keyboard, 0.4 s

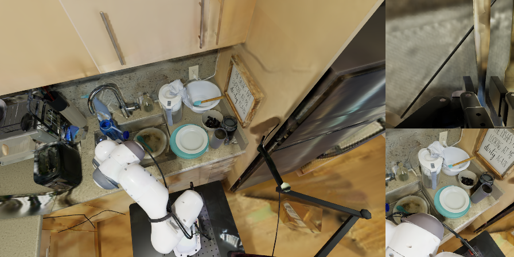R -535 1292 484, -1 100 1, -99 -1 -11, 22. Camera 1309, 0 86 51, 100 0 0

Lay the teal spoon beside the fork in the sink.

> s1 x1
